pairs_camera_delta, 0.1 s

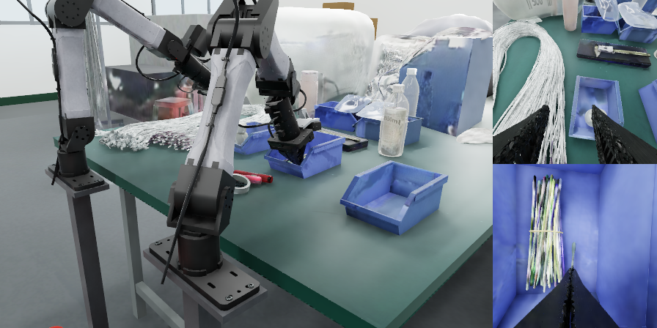R 136 -2 1009, 34 79 51, 71 14 -69, 2. L -64 -208 1189, 55 38 75, 73 21 -65, 57. Camera 357, 0 -94 -33

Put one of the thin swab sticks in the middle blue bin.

R: grip=+20 | L: position x=+0 y=+0 z=+0 grip=-5
